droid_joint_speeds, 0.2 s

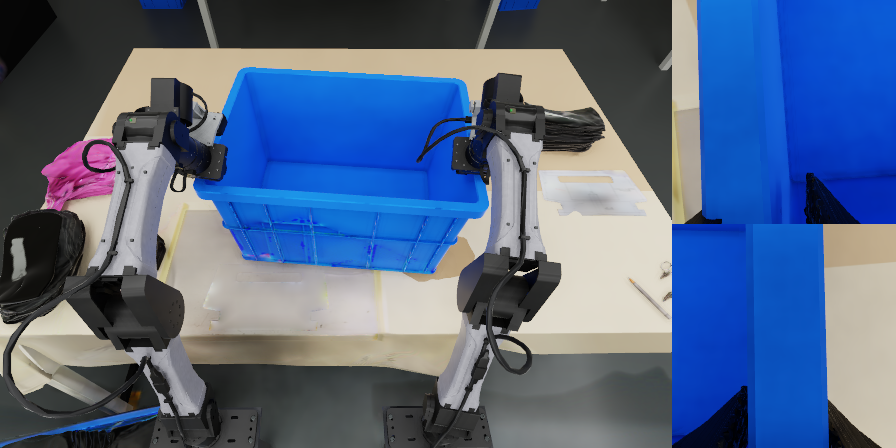R joints -10 115 131 -76 2 -3, 465 -315 272, 47 -12 -87, -15 -99 5, 29. L joints 1 108 121 -71 6 9, 452 220 282, 52 -10 -85, -18 -98 0, 30. Camera -81 -23 849, 57 -1 -82, -1 -100 1

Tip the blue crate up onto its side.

[-0.04, -0.33, -0.56, 0.43, -0.08, -0.06, 0.68, -0.05, 0.33, 0.46, -0.01, -0.10, -0.04, 0.68]
